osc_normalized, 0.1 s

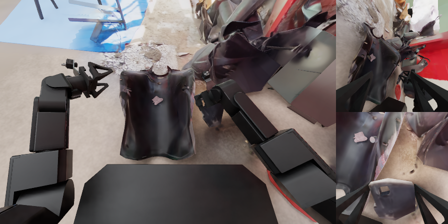R 588 -154 233, 42 11 -90, 41 -91 8, 97. L 604 265 354, 66 -63 -40, 6 -50 87, 84. Base. Camera 220 25 750, 50 0 -86, 0 -100 0

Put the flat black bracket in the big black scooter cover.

[0.000, 0.000, 0.000, 0.000, 0.000, 0.000, -0.50, 0.000, 0.000, 0.000, 0.000, 0.000, 0.000, -0.70, 0.007, 0.030, 0.001]
